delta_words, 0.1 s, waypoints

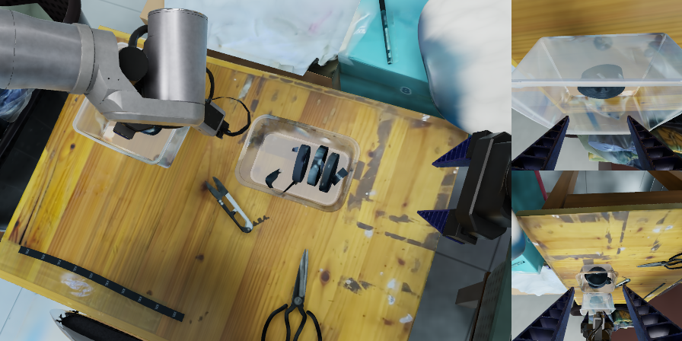R 97 734 163, -47 86 17, -35 0 -94, 65. L -327 781 338, -46 85 24, -45 1 -89, 77. Camera 857, -17 95 26, 98 18 0

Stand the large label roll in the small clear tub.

R right 0 tipaway 0 L down 35 near 4 ccw 1 open 1
